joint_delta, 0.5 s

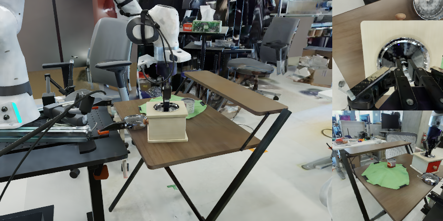R joints -3 21 -11 -129 7 150 -4, 526 -130 128, 0 0 -100, 25 97 0, 17. Camera 213 -1038 486, 30 88 -37, 95 -32 0

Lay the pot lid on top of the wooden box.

R500500500500500500500518
